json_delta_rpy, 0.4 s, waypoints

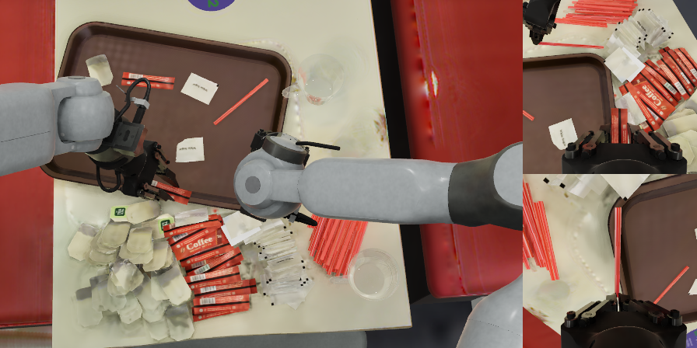R 519 -43 62, 50 -7 -87, 28 96 9, 5. L 407 137 76, -10 -38 -92, -98 21 2, 25. Camera 115 -34 1260, 27 2 -96, 8 -100 0

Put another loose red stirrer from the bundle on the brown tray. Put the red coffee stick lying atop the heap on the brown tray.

{"right": {"position": {"x": 17.6, "y": 31.4, "z": -15.0}, "rotation": {"roll": 0.2, "pitch": 0.0, "yaw": 0.0}, "grip": 0.00}, "left": {"position": {"x": 57.5, "y": 34.5, "z": -10.0}, "rotation": {"roll": 0.1, "pitch": -0.4, "yaw": 0.3}, "grip": 0.20}}
